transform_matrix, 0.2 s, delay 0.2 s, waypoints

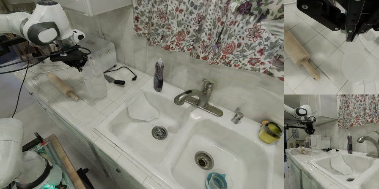R 421 230 223, 12 12 -98, 78 -63 2, 4. Camera 187 -490 687, 51 50 -70, 70 -72 0
matrix: 0.618 0.777 0.122 0.421 0.767 -0.629 0.125 0.230 0.174 0.016 -0.985 0.223; gripper: 0.004

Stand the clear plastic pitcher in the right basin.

matrix: 0.625 0.771 0.126 0.426 0.761 -0.637 0.121 0.203 0.174 0.021 -0.985 0.227; gripper: 0.000
